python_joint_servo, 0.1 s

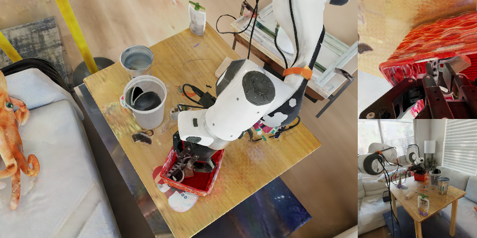R joints 16 43 -2 -64 -18 125 16, 823 161 41, 38 -18 -91, -9 97 -23, 21. Camera 985 340 775, -30 -35 -89, -75 66 -1
arm.servo_j([0.285, 0.751, -0.033, -1.110, -0.319, 2.175, 0.287])
arm.gripper.move(0.021)

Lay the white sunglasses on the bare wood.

arm.servo_j([0.294, 0.774, -0.046, -1.081, -0.328, 2.176, 0.304])
arm.gripper.move(0.000)
